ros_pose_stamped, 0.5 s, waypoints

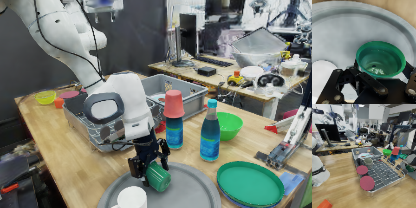R 507 -100 24, 6 -31 -95, 98 18 0, 86. Camera 236 -520 515, 51 75 -42, 81 -58 -6
pose: {position: {x: 0.5069, y: -0.1002, z: 0.0236}, orientation: {x: 0.630, y: 0.760, z: -0.104, w: 0.122}}
gripper: {position: 0.0855}

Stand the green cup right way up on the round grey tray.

pose: {position: {x: 0.5040, y: -0.1038, z: 0.0276}, orientation: {x: 0.631, y: 0.759, z: -0.104, w: 0.125}}
gripper: {position: 0.0229}
